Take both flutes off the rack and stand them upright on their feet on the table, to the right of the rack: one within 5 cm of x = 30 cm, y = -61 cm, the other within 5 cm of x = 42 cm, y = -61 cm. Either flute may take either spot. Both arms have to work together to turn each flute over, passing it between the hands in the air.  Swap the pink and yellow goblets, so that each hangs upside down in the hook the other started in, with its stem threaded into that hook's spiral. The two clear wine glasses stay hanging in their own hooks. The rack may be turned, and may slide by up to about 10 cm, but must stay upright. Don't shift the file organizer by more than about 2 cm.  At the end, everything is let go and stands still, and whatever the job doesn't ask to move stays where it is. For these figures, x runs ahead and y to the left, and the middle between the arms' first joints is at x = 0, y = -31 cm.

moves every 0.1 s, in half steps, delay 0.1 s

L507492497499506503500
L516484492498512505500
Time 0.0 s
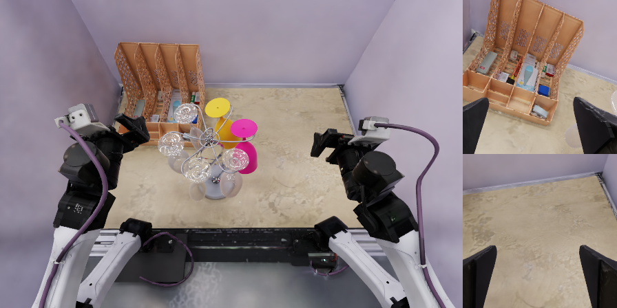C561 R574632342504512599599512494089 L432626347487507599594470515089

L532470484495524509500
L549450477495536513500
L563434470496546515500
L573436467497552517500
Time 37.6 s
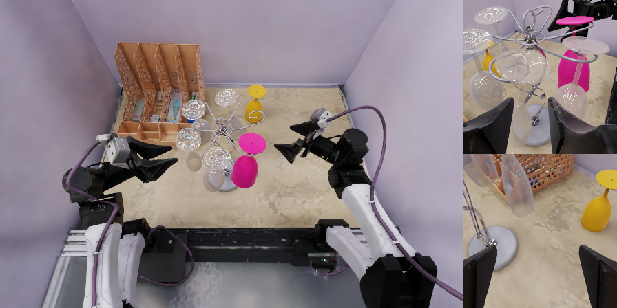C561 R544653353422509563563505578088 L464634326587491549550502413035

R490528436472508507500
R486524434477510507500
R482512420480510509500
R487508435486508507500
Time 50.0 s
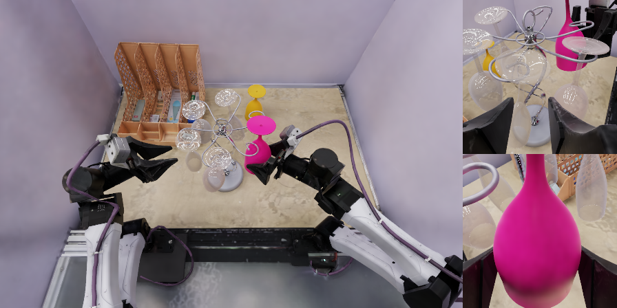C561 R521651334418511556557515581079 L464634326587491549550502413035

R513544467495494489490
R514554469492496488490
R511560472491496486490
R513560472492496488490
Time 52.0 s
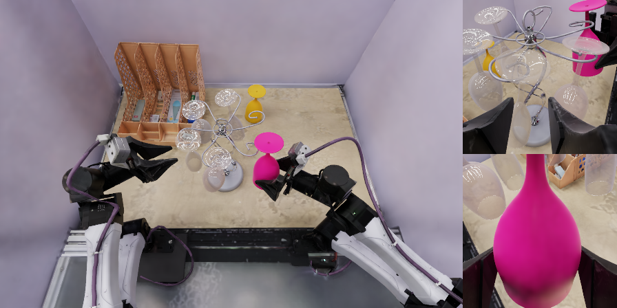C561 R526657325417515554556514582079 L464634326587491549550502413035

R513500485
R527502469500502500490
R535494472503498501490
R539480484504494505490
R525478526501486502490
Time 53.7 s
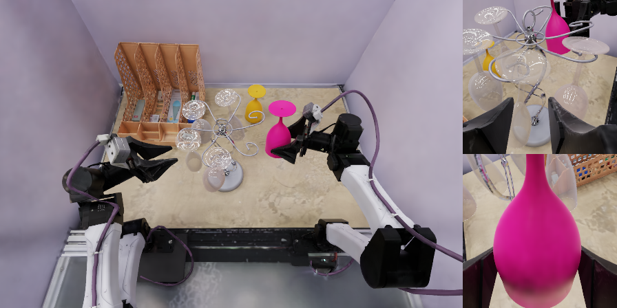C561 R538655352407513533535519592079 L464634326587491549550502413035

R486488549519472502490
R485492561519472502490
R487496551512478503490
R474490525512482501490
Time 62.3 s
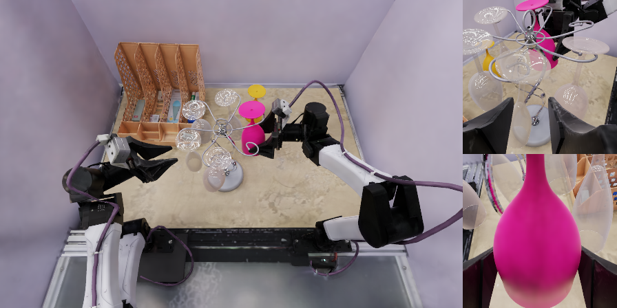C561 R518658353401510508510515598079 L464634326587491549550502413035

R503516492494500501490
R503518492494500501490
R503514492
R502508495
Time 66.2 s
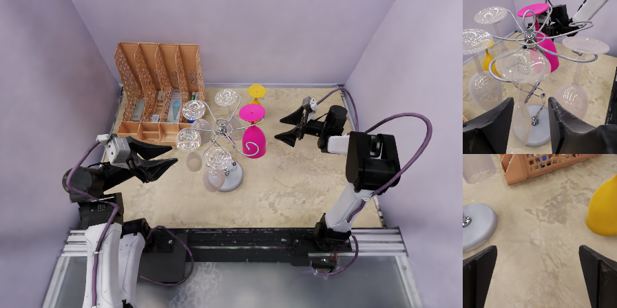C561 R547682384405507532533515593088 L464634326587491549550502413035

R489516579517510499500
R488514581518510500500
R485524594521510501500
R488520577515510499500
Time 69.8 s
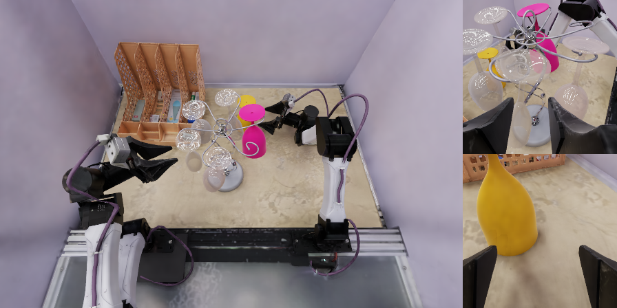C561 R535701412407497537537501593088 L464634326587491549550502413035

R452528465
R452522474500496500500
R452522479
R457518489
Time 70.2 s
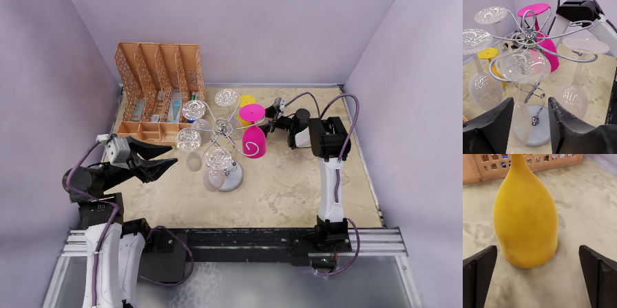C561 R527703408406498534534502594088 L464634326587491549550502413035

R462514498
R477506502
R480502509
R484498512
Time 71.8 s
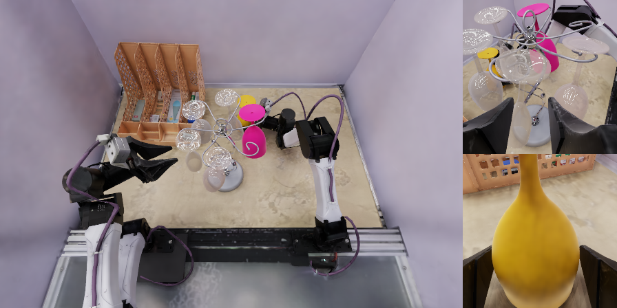C561 R514705410406498534534502594088 L464634326587491549550502413035

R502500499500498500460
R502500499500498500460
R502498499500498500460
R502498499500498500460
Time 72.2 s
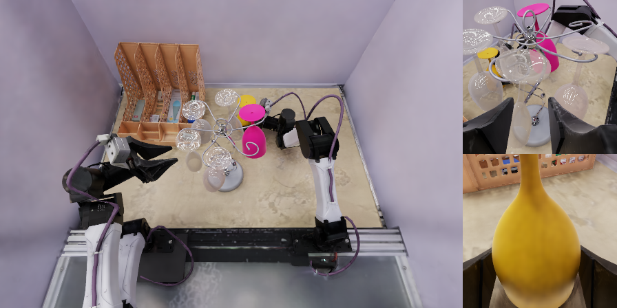C561 R514706410406499534534502594079 L464634326587491549550502413035

R502498499500498500460
hold
hold
hold
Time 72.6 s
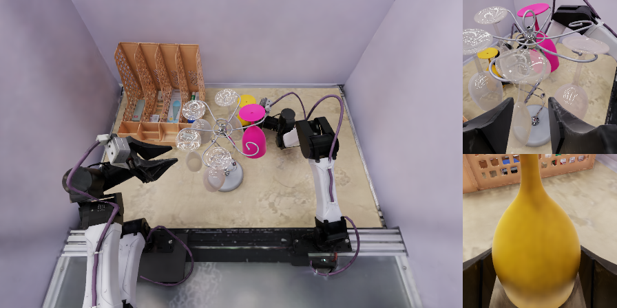C561 R514706410406499534534502594079 L464634326587491549550502413035

hold
R499476498
R499456498
R523434474499506498490
R547412446496510495490
R563406428497514493490
R569402436502516495490
R570422442504518494490
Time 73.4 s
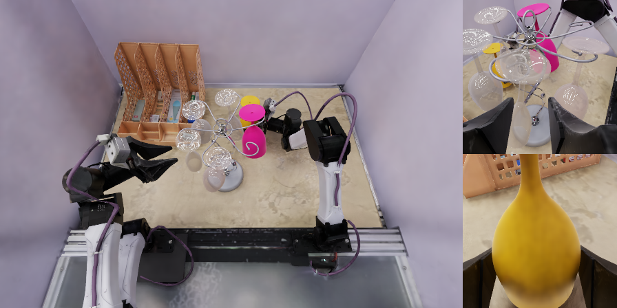C561 R519698401407503536536507593079 L464634326587491549550502413035

R551460454499514494490
R548472448495516494490
R549466445495516494490
R557458433495518494490
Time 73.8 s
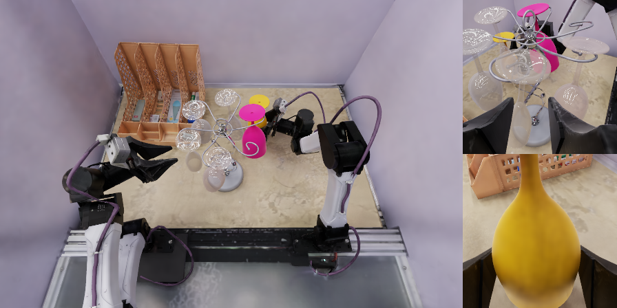C561 R527691394409506541541507591079 L464634326587491549550502413035

R548454453500516496490
R546454452502516495490
R547464444497518495490
R553468426492520493490
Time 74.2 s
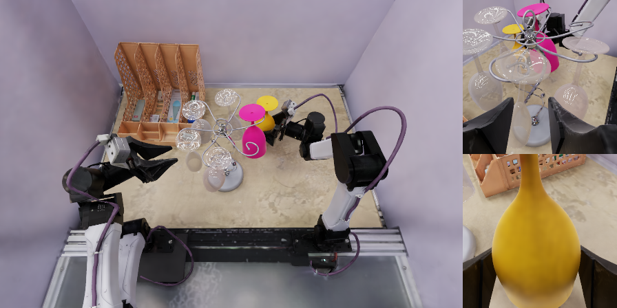C561 R533685386412508547547507588079 L464634326587491549550502413035

R544468444496518495490
R541466443497518495490
R539476437494518496490
R546484420488522494490
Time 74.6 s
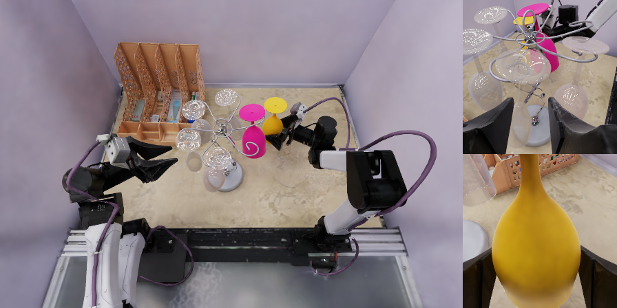C561 R539678377416510553553506584079 L464634326587491549550502413035

R537482438491518495490
R531484443494518496490
R525496441489520496490
R529506431485522496490
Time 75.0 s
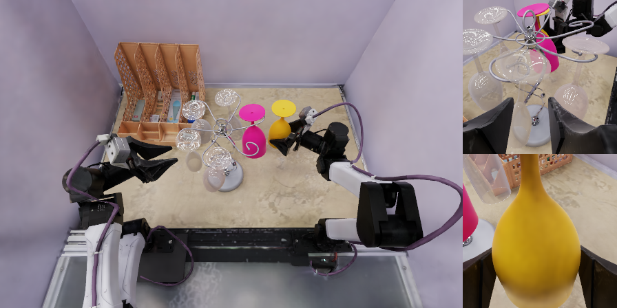C561 R544671368420511559559505580079 L464634326587491549550502413035

R529494426488524497490
R524490429490524498490
R518502427486524498490
R512514428480524501490
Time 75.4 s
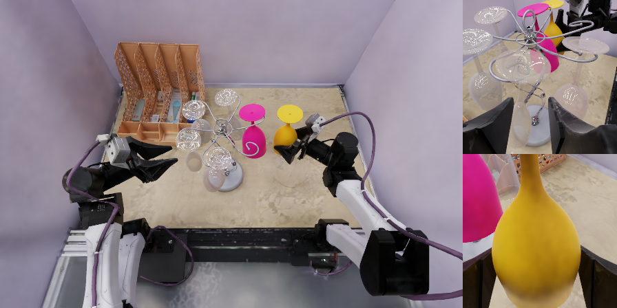C561 R547664358425511566566503575079 L464634326587491549550502413035

R509518427479524501490
R498520421478524504490
R493520417476524505490
R489520417474524506490
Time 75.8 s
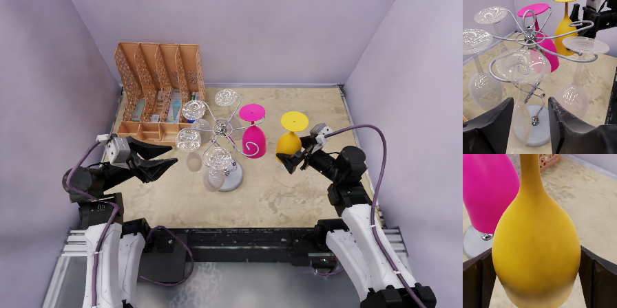C561 R546658346431511571572502570079 L464634326587491549550502413035

R499530443476524505490
R502528457476524505490
R499520465479524508490
R491504458485520510490
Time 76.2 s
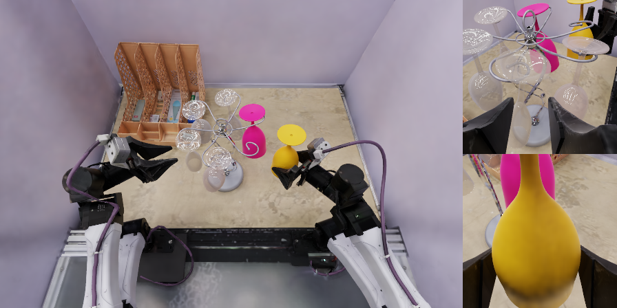C561 R542659334433514572574508567079 L464634326587491549550502413035

R486484451493518512490
R487478460495520513490
R485476469496520515490
R485480478496522515490
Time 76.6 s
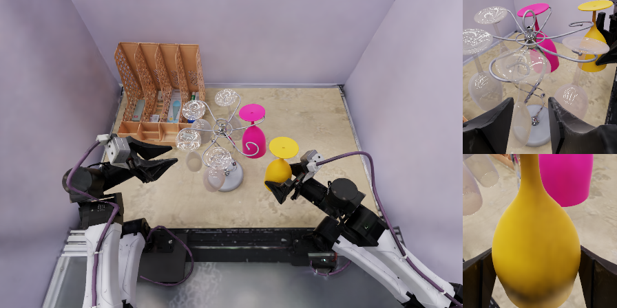C561 R535659323429516568570513570079 L464634326587491549550502413035

R486476485497524517490
R496476497499524516490
R492472521499526516490
R491466542500526518490
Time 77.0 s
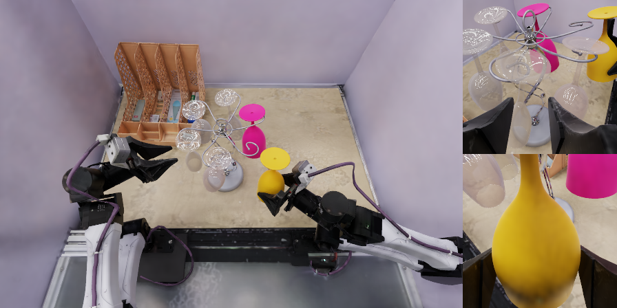C561 R530660316428517567569514571079 L464634326587491549550502413035

R480464543500520518490
R477462535500514518490
R479458526502508519490
R482454522503506521490
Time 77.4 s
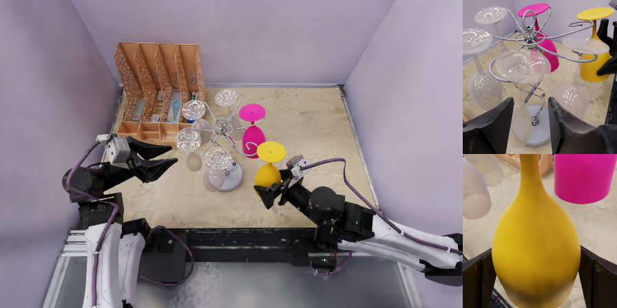C561 R528661321434520573575514564079 L464634326587491549550502413035

R484458521502504519490
R483462519502502519490
R483464519503502516490
R483464515503500516490
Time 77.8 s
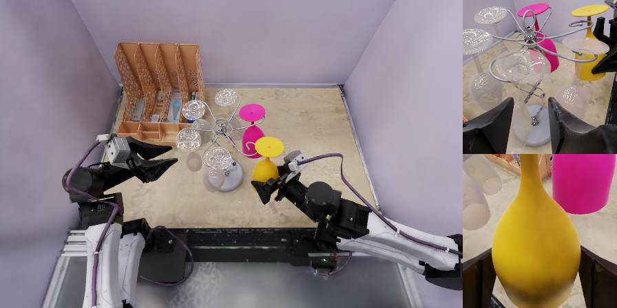C561 R526659324435519574576516563079 L464634326587491549550502413035

R487464511503500516490
R492464506503502516490
R494464505503502516490
R495466504505502515490
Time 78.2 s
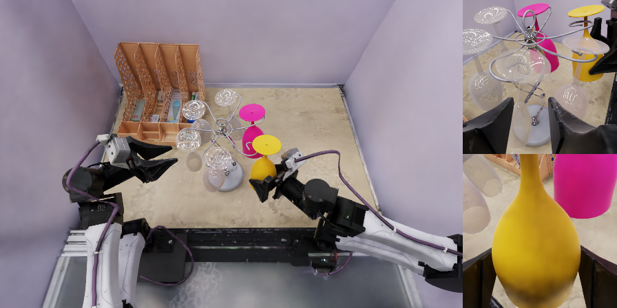C561 R525659325435520573576516563079 L464634326587491549550502413035

R495466504505502515490
R497470504504502513490
R497480504503502510490
R499490503
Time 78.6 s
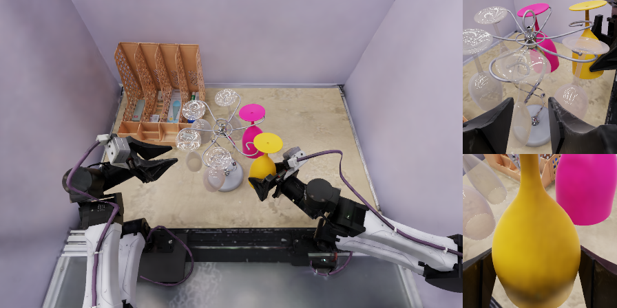C561 R524656325434515574575518563079 L464634326587491549550502413035

hold
hold
R503506501
R503506501
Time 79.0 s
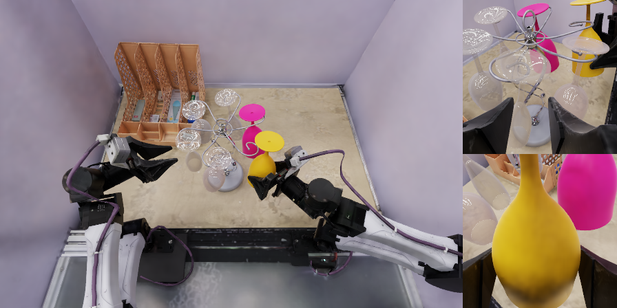C561 R523655325434513574575520563079 L464634326587491549550502413035

R503506501
R503506501
R503506501
R503506501
R502506499
R502506499
R502506499
R502508499
R500506500
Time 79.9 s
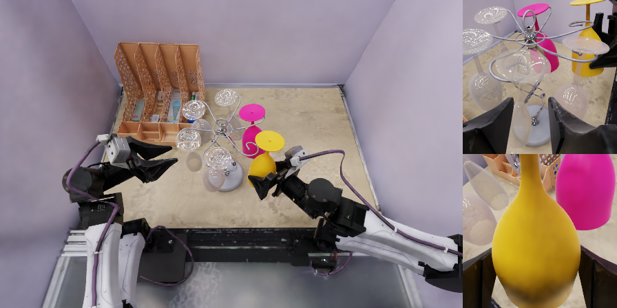C561 R524655326435513575575520563079 L464634326587491549550502413035

R500506500
R500504500
hold
R499502507
R496502515498500496490
R491498527
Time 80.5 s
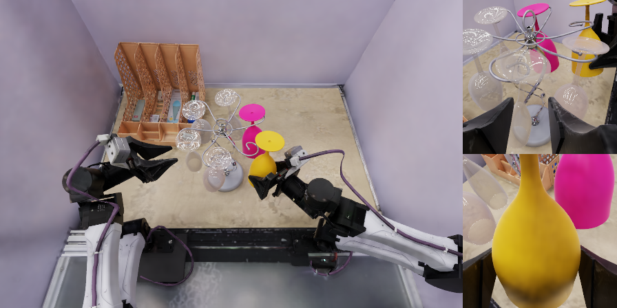C561 R524655326436514575576520562079 L464634326587491549550502413035

R482492531496498497490
R474478528497494499490
R466460523501492502490
R470452521502492504490
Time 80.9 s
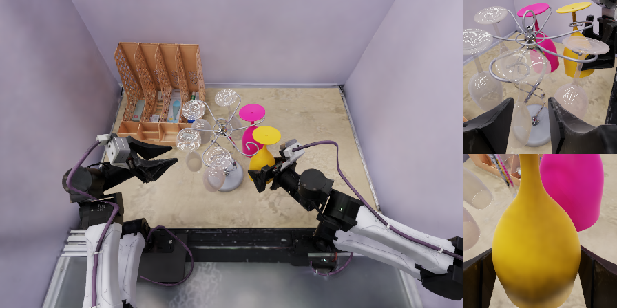C561 R524659332439522576580518558079 L464634326587491549550502413035

R475448523504492505490
R475456521504494505490
R470466516505492502490
R462480505504490500490
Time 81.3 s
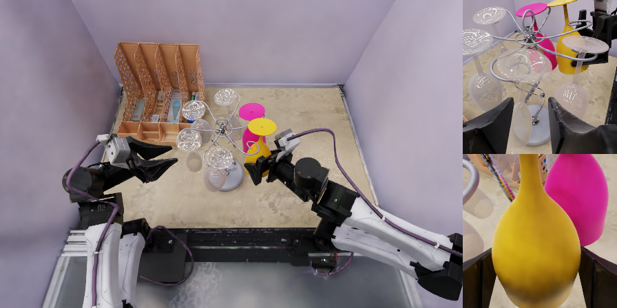C561 R521655336439523576579519558080 L464634326587491549550502413035

R460484499506492499490
R458484496506492499490
R458484491507494501490
R463480496509496500490
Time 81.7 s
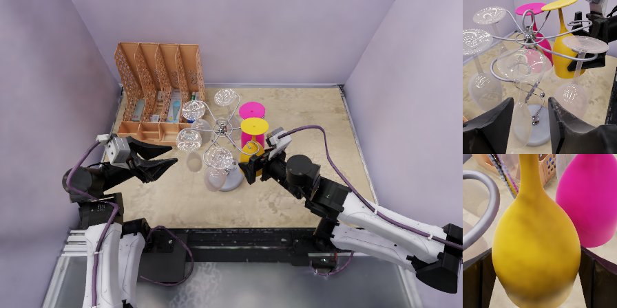C561 R516656336438525574578517560080 L464634326587491549550502413035

R466476498510498502490
R466472498512498503490
R465470497512498503490
R470470488512498503490
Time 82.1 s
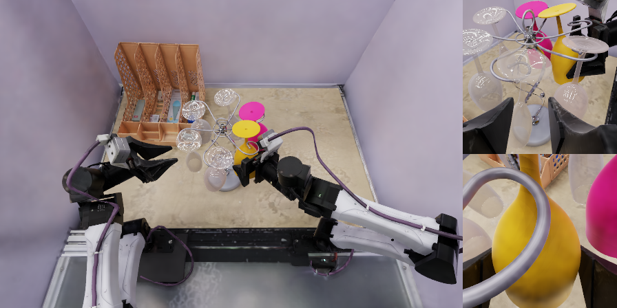C561 R512657335437526573577515562080 L464634326587491549550502413035

R474468483512498506490
R486466480512498506490
R495468480512498506490
R501470479510498506490
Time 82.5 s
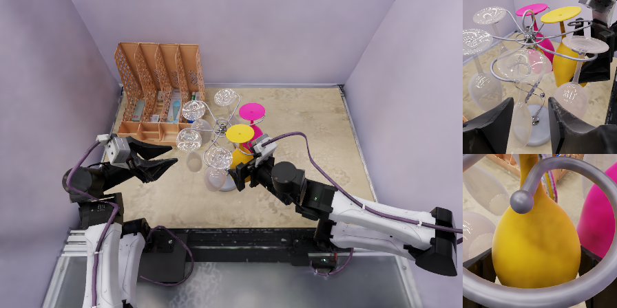C561 R508657332436526572576513563080 L464634326587491549550502413035

R508474479510498506490
R508482479507498505490
R508496480505498502490
R506510480504498500490
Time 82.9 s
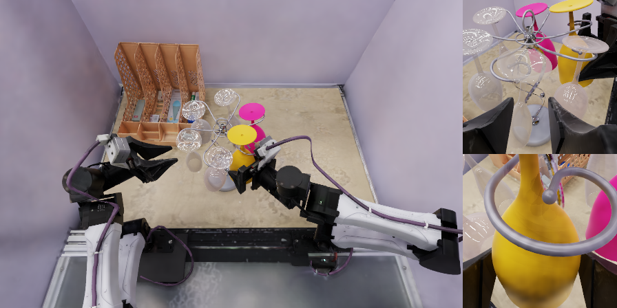C561 R509653329434521572575514565080 L464634326587491549550502413035

R506518480
R504518480503498501490
R503510483
R504508485
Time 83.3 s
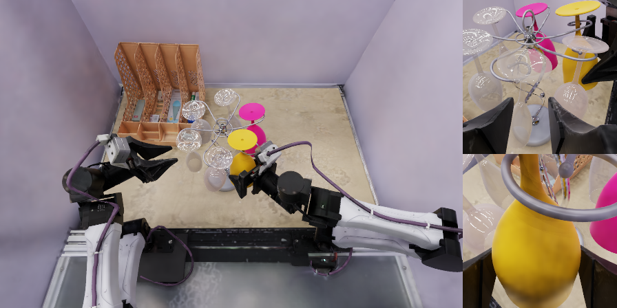C561 R509655326433521571574513566080 L464634326587491549550502413035

R504504485503500507490
R507504486503500507490
R507504486503500507490
R506502488503500507490
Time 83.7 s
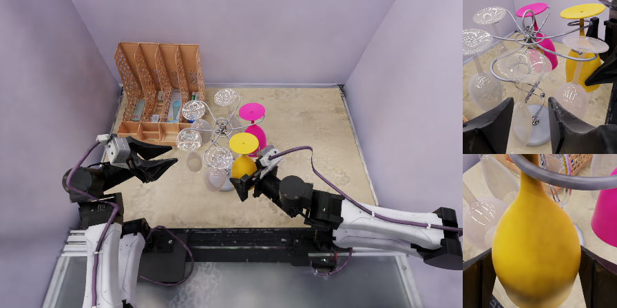C561 R510655325433520571574513566080 L464634326587491549550502413035

R506502488502500508490
R506504488502500508490
R507504488502500508490
R509504491502500508490
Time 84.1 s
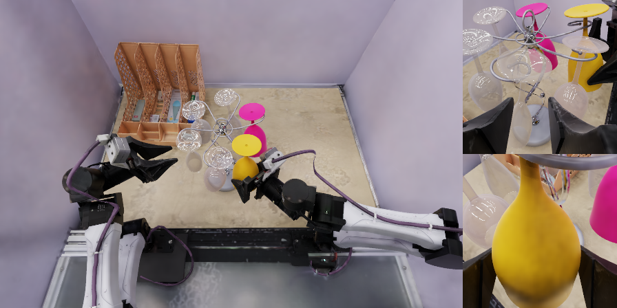C561 R511656324433518572574513566080 L464634326587491549550502413035

R509502496502500508490
R510502497502500508490
R508502498502500508490
R509502500500500509490
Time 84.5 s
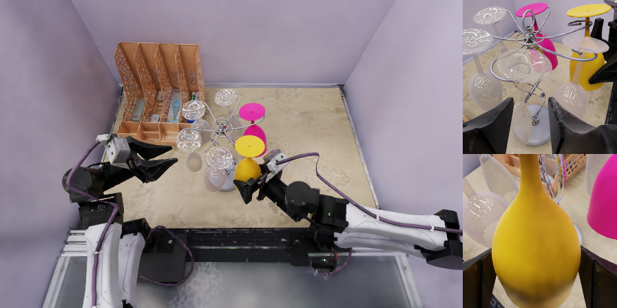C561 R513656323433516573574514565080 L464634326587491549550502413035

R507502501500500509490
R506500504500500509490
R507504505500500509490
R503506507501498506490
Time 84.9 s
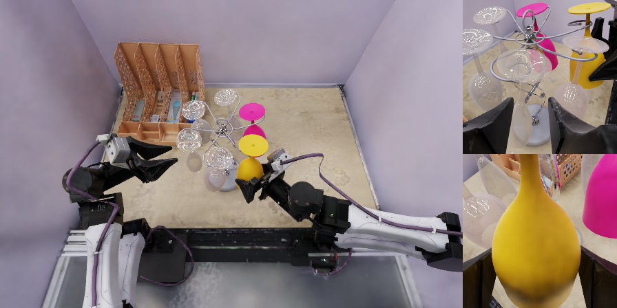C561 R514655324434514574575516564080 L464634326587491549550502413035

R503508507501498506490
R497508508499496507490
R495508509500496509490
R491508509502496508490
